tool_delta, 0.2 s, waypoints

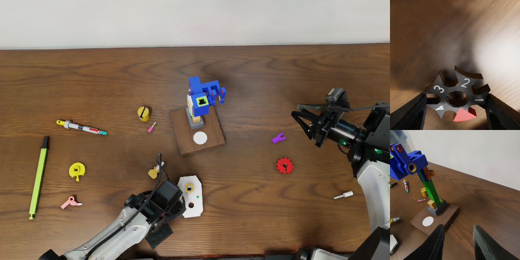R 268 690 332, -76 24 61, 65 21 73, 29. L -116 911 63, -4 100 -5, 63 -1 -77, 55. Camera 932, 0 93 38, 100 0 0

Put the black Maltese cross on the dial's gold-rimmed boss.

R500500500500500500501 L526496461502506500459
